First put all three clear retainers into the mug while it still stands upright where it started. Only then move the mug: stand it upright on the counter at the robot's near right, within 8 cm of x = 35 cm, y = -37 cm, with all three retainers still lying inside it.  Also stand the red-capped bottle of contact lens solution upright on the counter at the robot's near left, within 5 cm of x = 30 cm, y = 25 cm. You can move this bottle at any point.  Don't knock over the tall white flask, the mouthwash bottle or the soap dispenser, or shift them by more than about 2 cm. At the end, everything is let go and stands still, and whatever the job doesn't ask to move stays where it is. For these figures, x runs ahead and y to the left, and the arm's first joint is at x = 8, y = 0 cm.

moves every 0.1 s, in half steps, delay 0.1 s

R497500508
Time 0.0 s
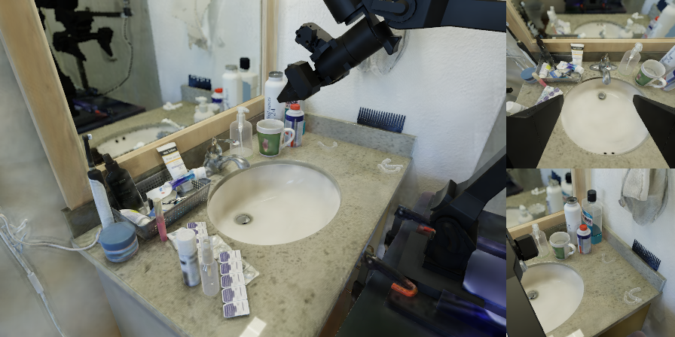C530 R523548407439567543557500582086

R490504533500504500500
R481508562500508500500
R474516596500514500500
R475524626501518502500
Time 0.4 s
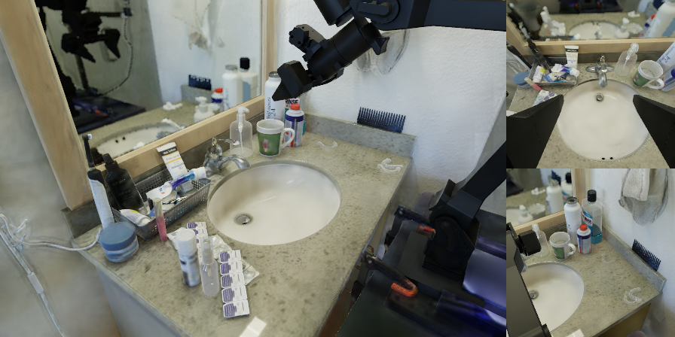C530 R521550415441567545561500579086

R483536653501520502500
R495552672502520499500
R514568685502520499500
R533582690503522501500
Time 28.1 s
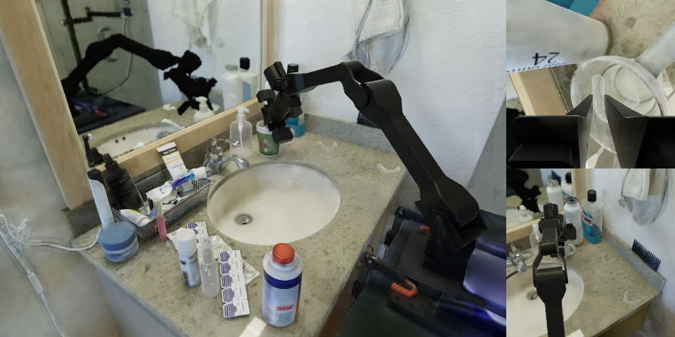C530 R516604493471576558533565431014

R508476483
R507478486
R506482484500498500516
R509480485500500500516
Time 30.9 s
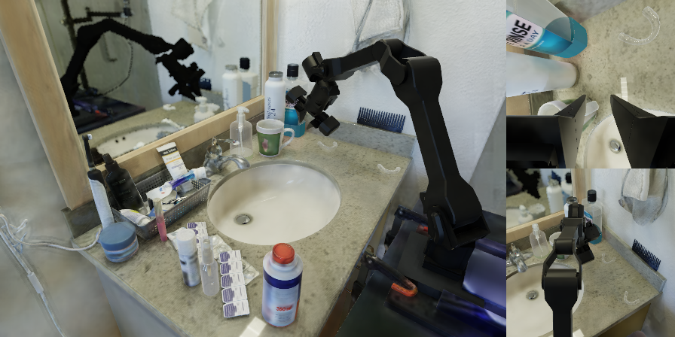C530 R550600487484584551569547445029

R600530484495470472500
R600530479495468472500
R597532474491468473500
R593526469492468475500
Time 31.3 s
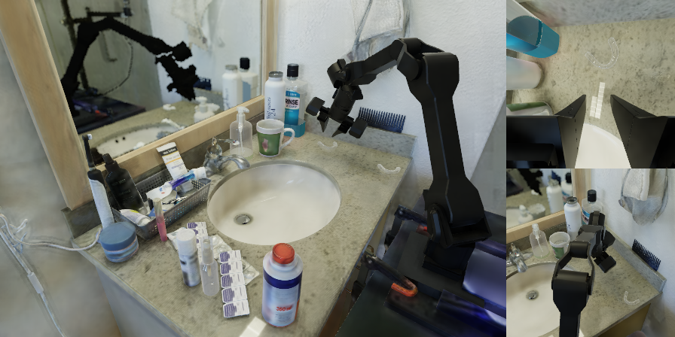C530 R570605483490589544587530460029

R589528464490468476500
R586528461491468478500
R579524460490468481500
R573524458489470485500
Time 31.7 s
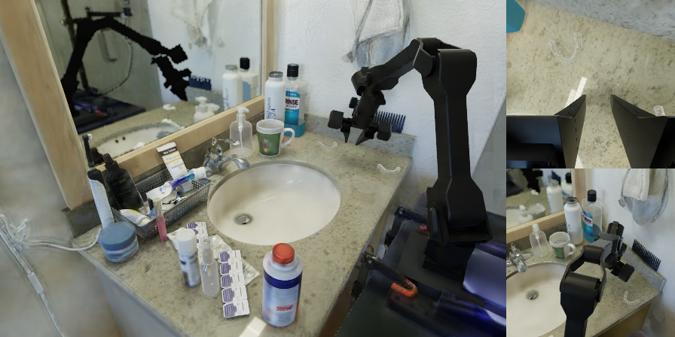C530 R587611476494593536597514479029

R567522458492472486500
R558520458491472489500
R549516462492474491500
R542512467494478492500
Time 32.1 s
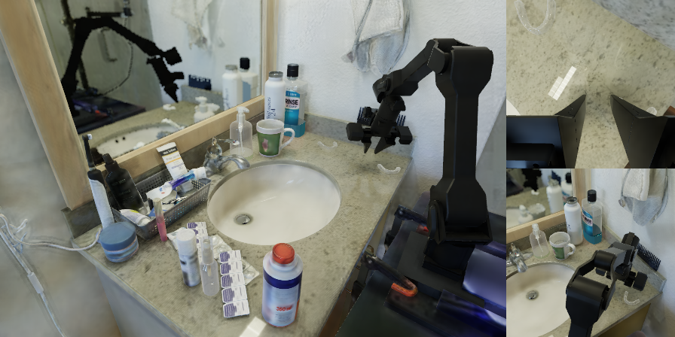C530 R600615467496596529600505499029

R535512470495482493500
R527508477496486495500
R521506482497488497500
R512504488498494496500
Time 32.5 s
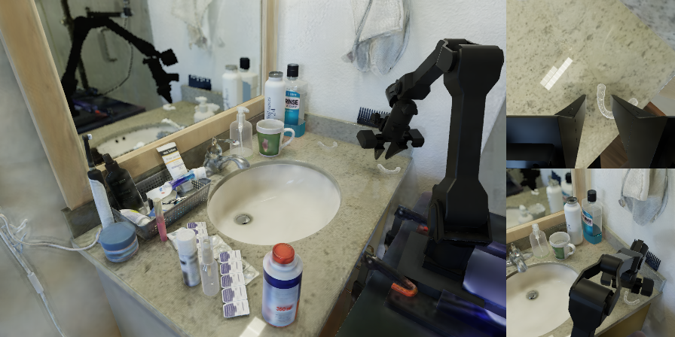C530 R607617462496597525599501510029

R505502496
hold
hold
hold
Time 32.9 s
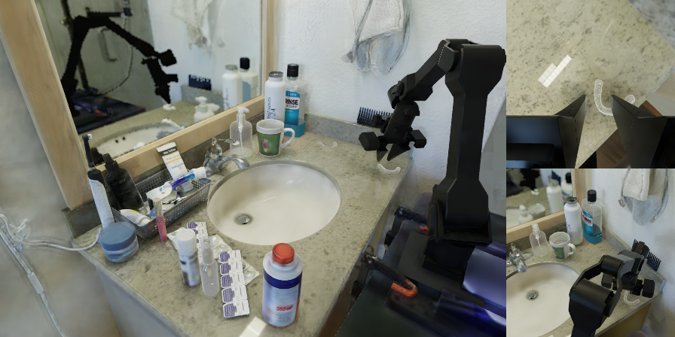C530 R608617461496597525599500513029

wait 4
R500512500
R500522500
R500530500
R502532499
R501526497
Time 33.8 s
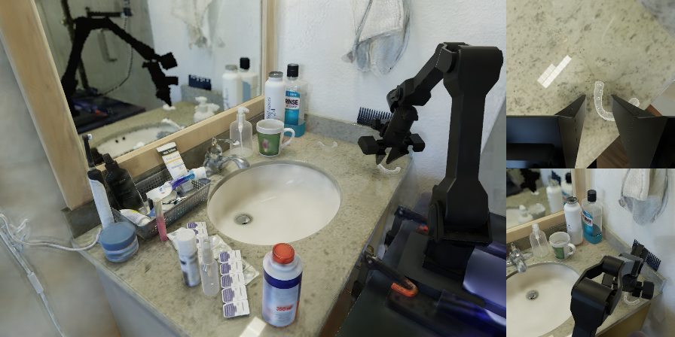C530 R608621461497597525599500513029

R499516498
R500508500
R501506497500500500470
R500502500500500500470
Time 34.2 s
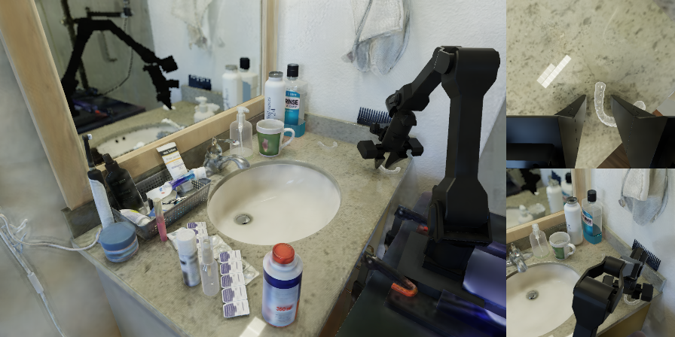C530 R608624461497597525599500513022

R501502497500500500485
R500500500500500500495
R500500500500500500495
R500500500500500500495
R494490501
R489480500
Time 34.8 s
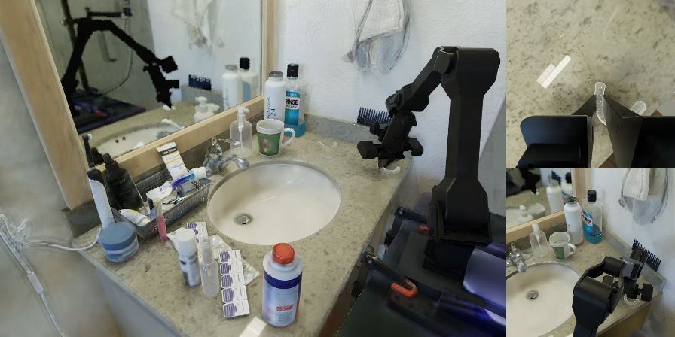C530 R607624461497597525599500513006

R486472502
R485472500
R485472500
R483474501
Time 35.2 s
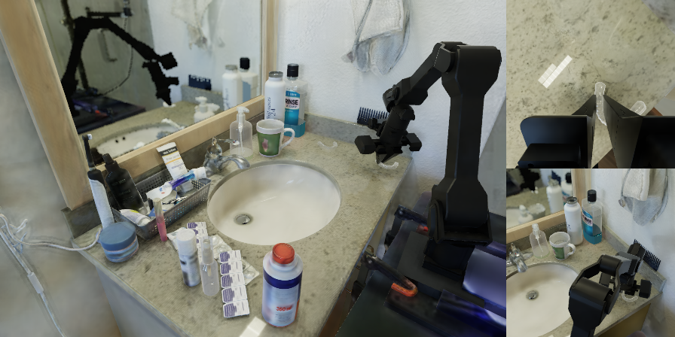C530 R605619461496597525599500513006

R484474503
R486474502
R492486501
R497494499
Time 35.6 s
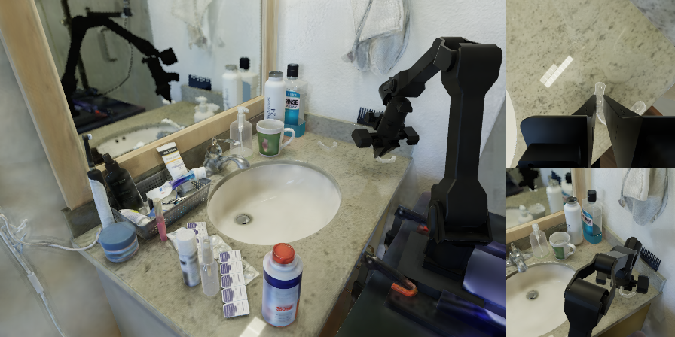C530 R602615461496597525599500513006

hold
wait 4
R497500503501502502495
R488496514503504503495
R477490527505508507495
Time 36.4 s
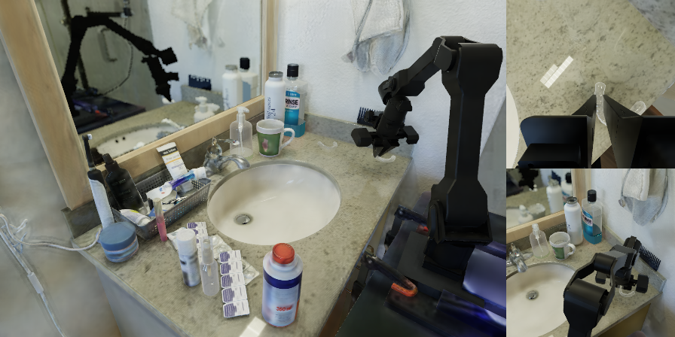C530 R601614462496597525599500512006

R463482542508514509495
R448476552512518512495
R436472560513520514495
R424470563512522519495
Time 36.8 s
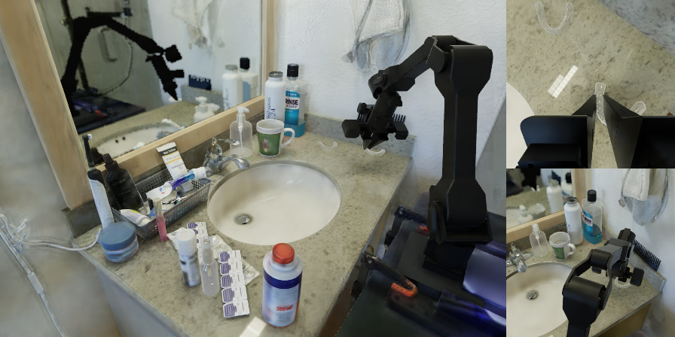C530 R593611470494595532600506502006

R413464565512524523495
R401462564514526527495
R391456561513526529495
R384456554511526532495
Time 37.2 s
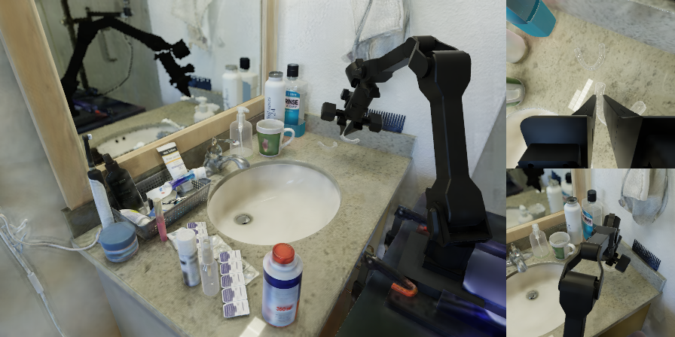C530 R576604483486590542597522486006

R379454547509524535495
R375454538507524536495
R374450532505522537495
R379454521503520538495
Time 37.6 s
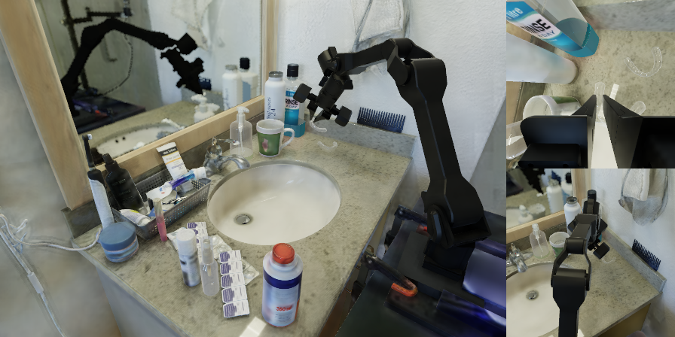C530 R551595492474582550585544472006

R382454513502516536495
R392460507500514535495
R403462502498512531495
R416470497497510528495
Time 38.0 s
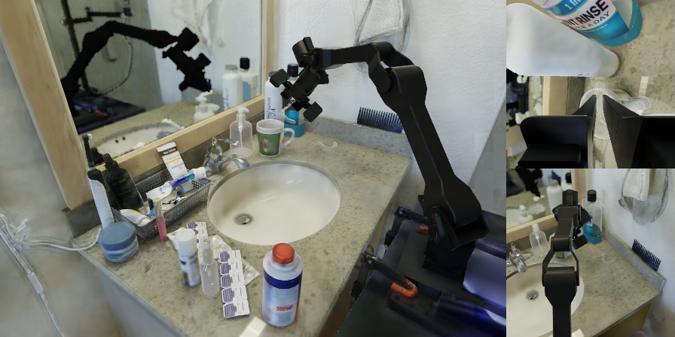C530 R528587495462574555568563463005

R432474494497508523495
R450480495496506517495
R470490495498502510495
R487496499
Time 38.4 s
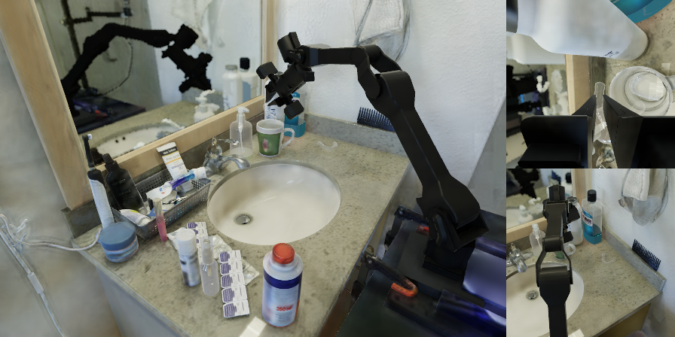C530 R516582494455570556557571457005

hold
hold
hold
hold
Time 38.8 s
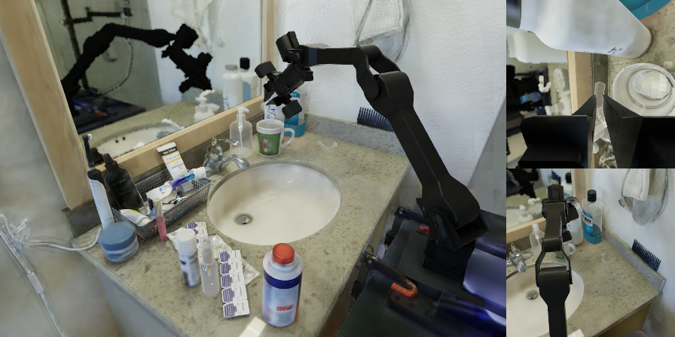C530 R515582494454569556556571457005

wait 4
R502512499497500499508
R500526500
R498530501497500497500
R498534501494500496500
R501530502
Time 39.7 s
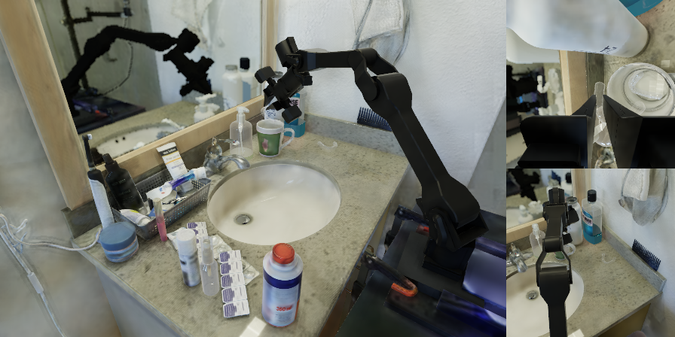C530 R515587494455571554557569456006

R501530502495500498500
R501532502
R501522502497502497500
R500526500
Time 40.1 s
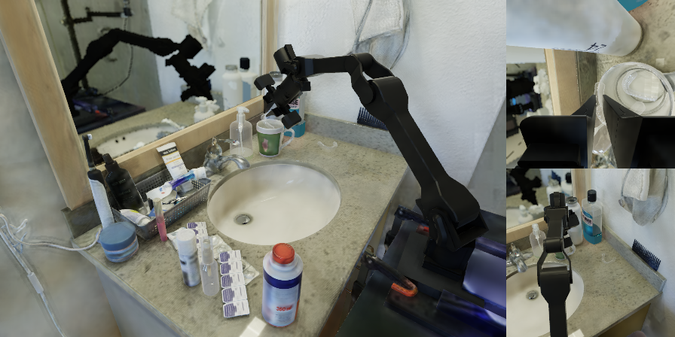C530 R515593494456574552558567453006

R499528503497500497500
R499530503494500496500
R501528502494500496500
R498530501
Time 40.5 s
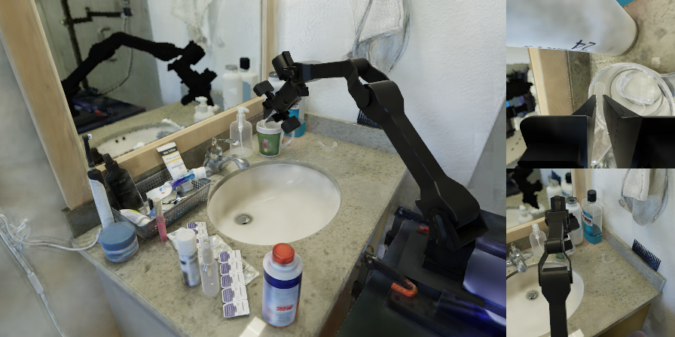C530 R515598494458576549559564451006

R499530503497500497500
R498528501
R501518502
R500516500
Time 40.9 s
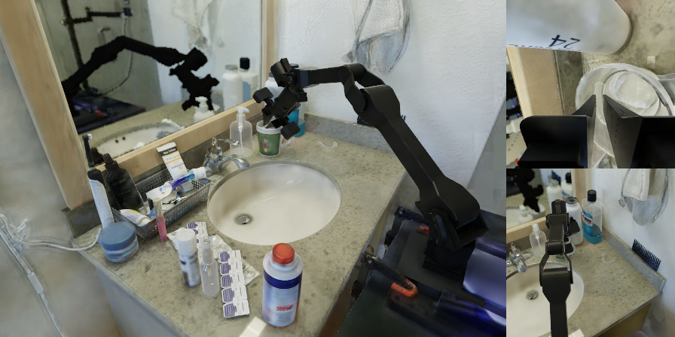C530 R515604494459578547560562449006

R501506502499500498514
R500504500497500499510
hold
hold
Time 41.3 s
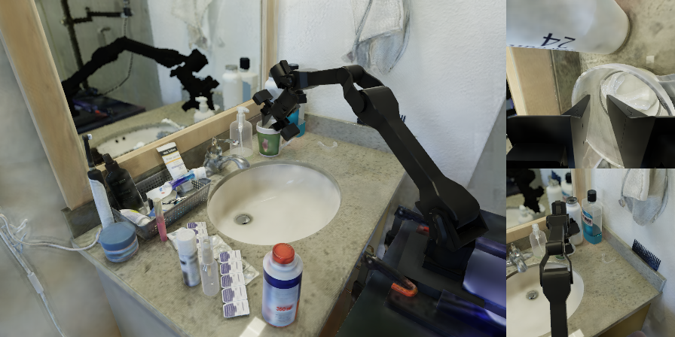C530 R515605494460579547560561449016

hold
hold
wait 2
R504490494
R511480489
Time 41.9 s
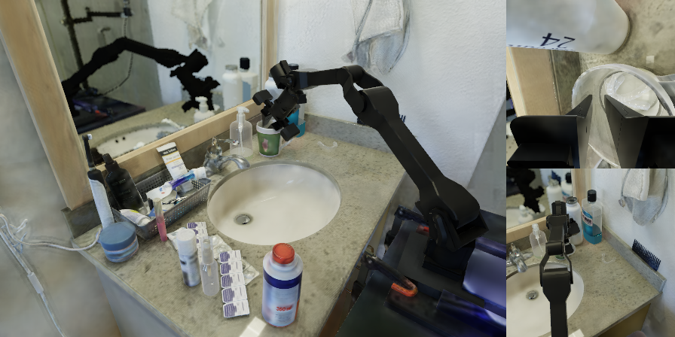C530 R515605494460579547560561449014

R512474486
R512472488
R510472487
R509476485
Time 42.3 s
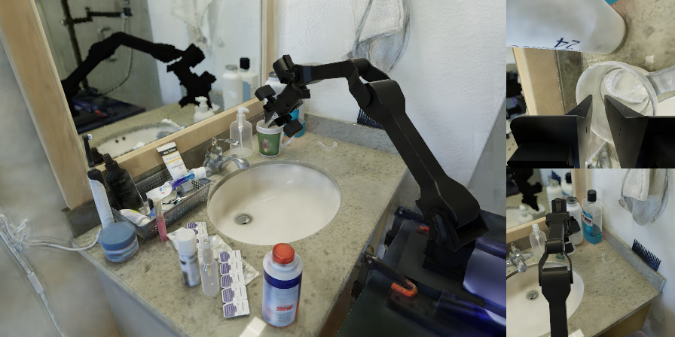C530 R517600492460579547560561449014

R509480490
R511480489500500500515
R511476489500500500515
R512476486500500500506
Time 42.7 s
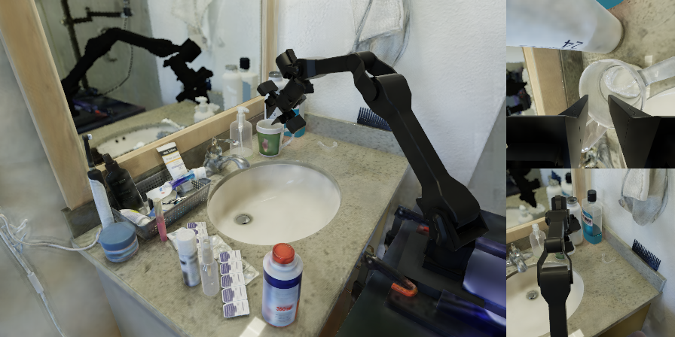C530 R519596489460579547560561449028

R512474486
R512476486
R512476486
R509474485
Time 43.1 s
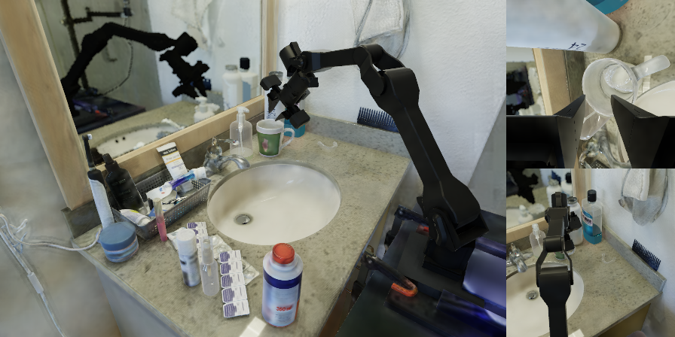C530 R521591487459578547560562449031

R512474486
R508488492
R504494498
hold
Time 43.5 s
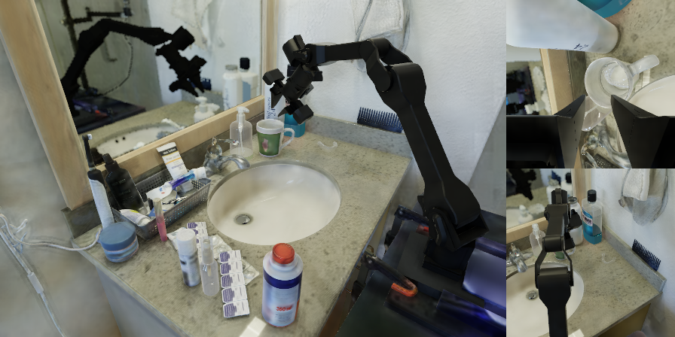C530 R523587485459578547560562449031

hold
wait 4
R503502501502498499500
R507506506505496496500
R518514512508492492500
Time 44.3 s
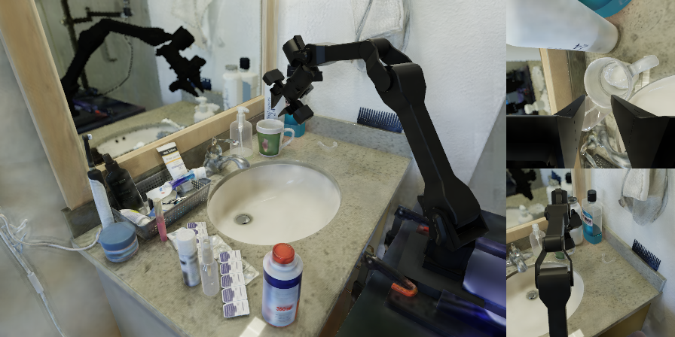C530 R523587485459578547561562450031

R528516519512488488500
R534524524514486483500
R540528528517482480500
R547532530520480476500
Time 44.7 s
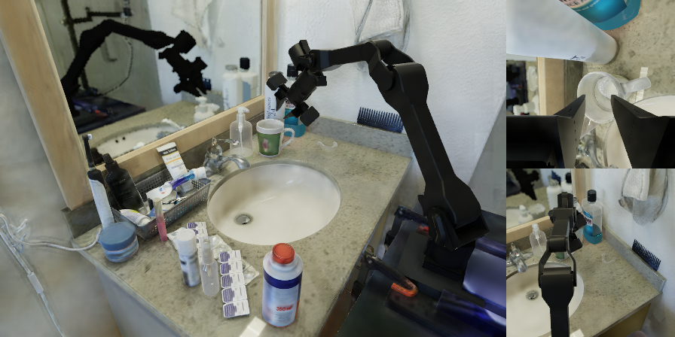C530 R529590489462578550570560461031

R556538530521478474500
R558540530522476471500
R562540528523476468500
R566540526523476468500
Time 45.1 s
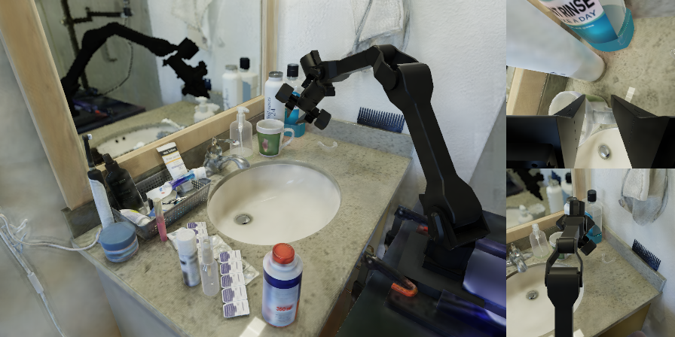C530 R539598495467576556585550483031

R568540523521476467500
R569538519520476465500
R565538516520478465500
R562536513516480467500
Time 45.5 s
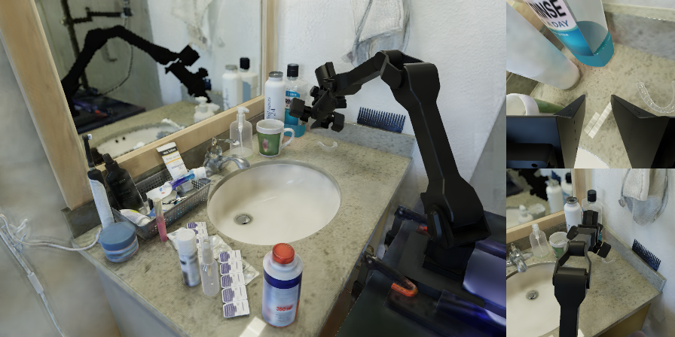C530 R553605500473574561595531505031

R559530510515480470500
R552528504512482471500
R545524505511486474500
R538518503508488479500
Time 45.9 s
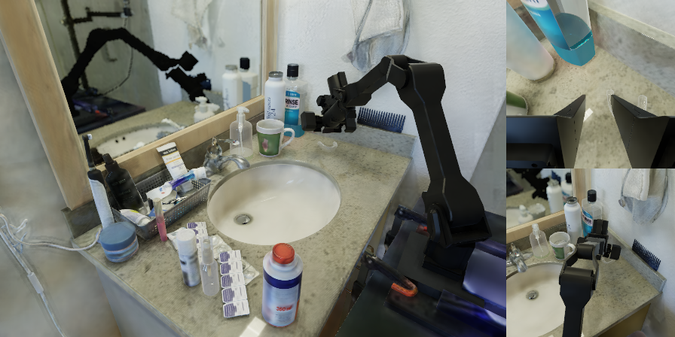C530 R564611501479573566597510520031

R527516502506490484500
R514510498503494492500
R506504499
hold
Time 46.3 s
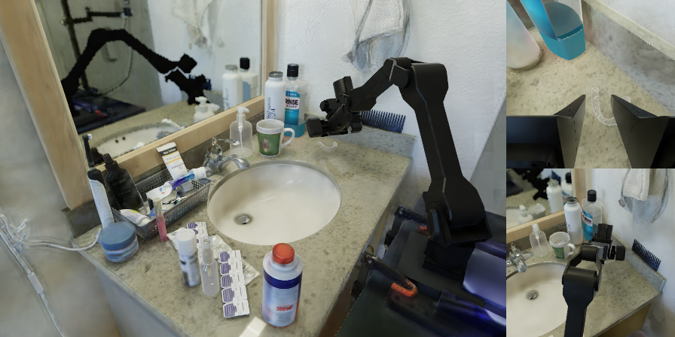C530 R569614502482572567597500526031

hold
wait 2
R499512503
R496522506
R499528507
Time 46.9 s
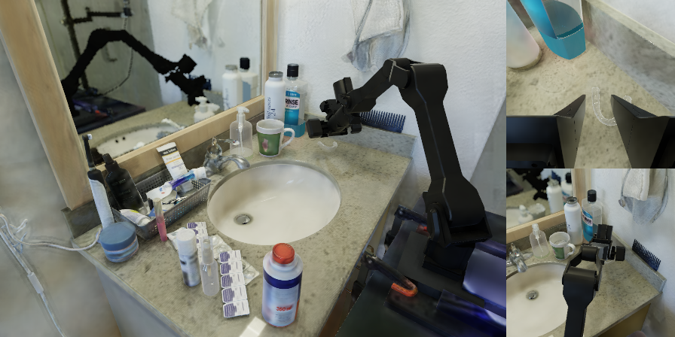C530 R569615502482572567597500526031

R499528509500498500500
R498528510
R497528508
R499524507
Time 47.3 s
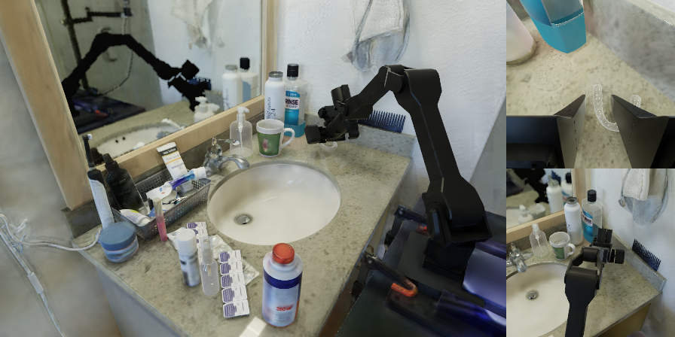C530 R568621503481572567596501527031

R500516504
R501508502
R501504502502498499469
R500502500500498500469
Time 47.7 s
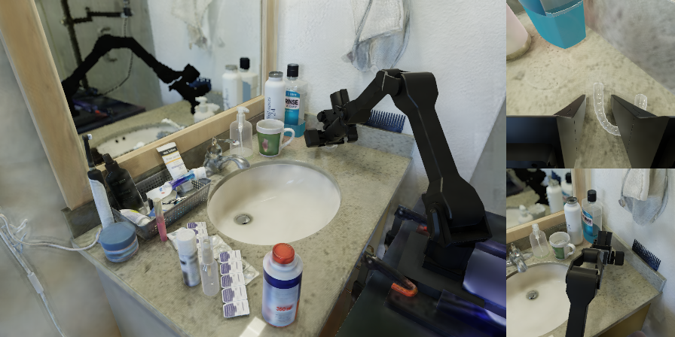C530 R568624504481572567596500527023

R503502501500500500485
R503500501500500500495
R502502499500500500495
R502502499500500500495
R499490494
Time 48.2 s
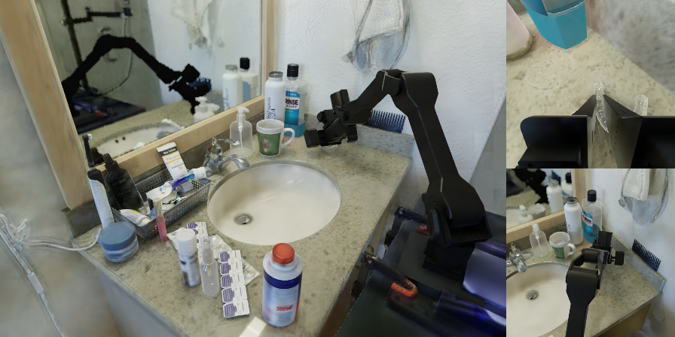C530 R568624504480571567596500528005

R499480487
R498474486
R498472486
R498472486
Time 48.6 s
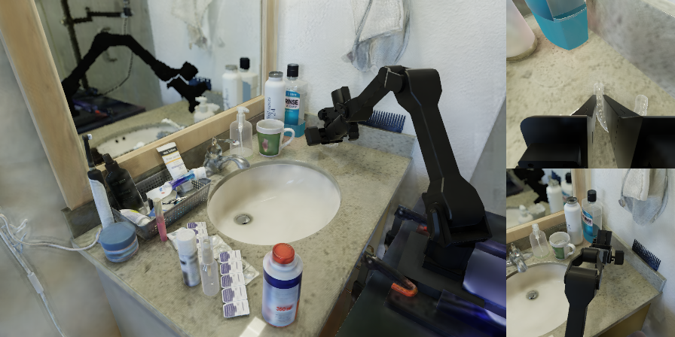C530 R568620502480572567596500528005

R498472486
R497472484
R498474486
R499484492
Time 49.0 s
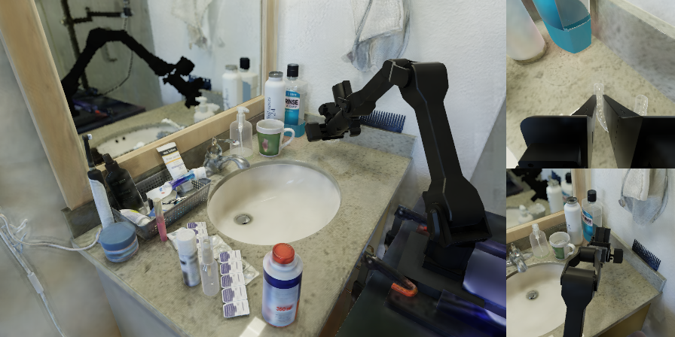C530 R567615499480572567596500528005

R499494498
hold
hold
R501496502
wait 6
R496496502499502503495
R481490506497504508495
